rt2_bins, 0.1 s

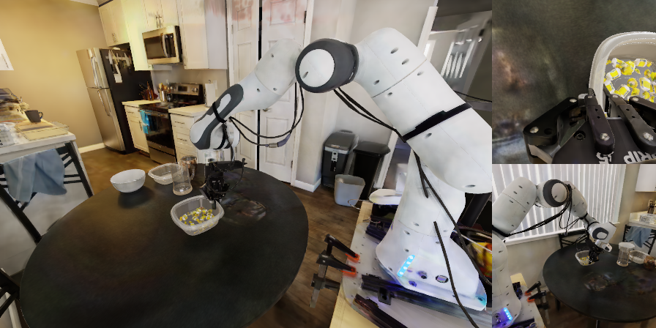R 616 98 82, -25 30 -92, 26 94 24, 13. Camera 138 585 564, 51 -76 -41, -83 -56 -1

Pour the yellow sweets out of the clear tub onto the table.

0 128 128 127 128 128 128 254
